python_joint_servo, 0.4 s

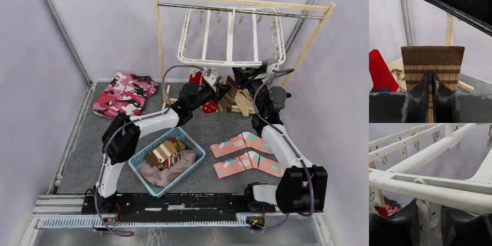R joints 2 70 52 42 -21 9, 404 -220 410, 84 39 38, 43 -90 -1, 21. L joints -49 119 94 38 11 -2, 394 -199 314, 49 -85 21, -87 -50 0, 3. Camera -193 1 891, 57 -2 -82, -1 -100 2
right.servo_j([0.037, 1.226, 0.908, 0.736, -0.359, 0.161])
right.gripper.move(0.021)
left.servo_j([-0.854, 2.083, 1.633, 0.670, 0.185, -0.030])
left.gripper.move(0.003)

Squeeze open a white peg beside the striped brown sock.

right.servo_j([-0.003, 1.248, 0.914, 0.778, -0.484, 0.219])
right.gripper.move(0.000)
left.servo_j([-0.851, 2.058, 1.644, 0.637, 0.188, -0.028])
left.gripper.move(0.000)
